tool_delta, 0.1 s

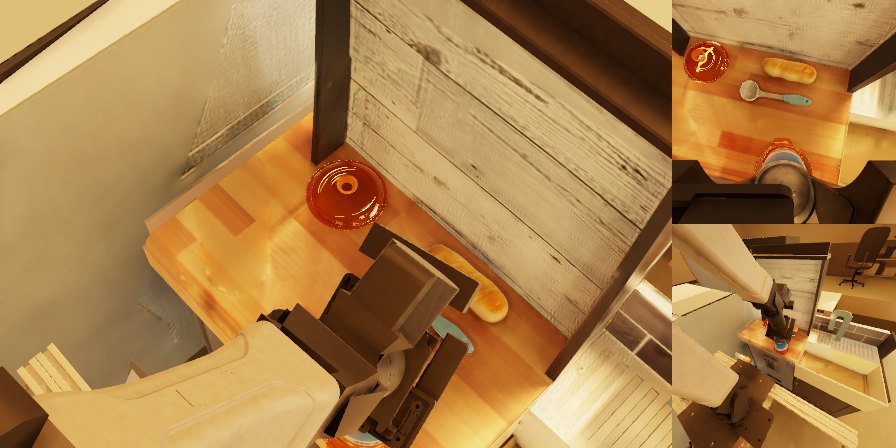R 26 741 225, 25 89 38, 83 0 -56, 61. Camera 806, 0 88 48, 100 0 0

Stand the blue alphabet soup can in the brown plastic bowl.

R500500500500500500513
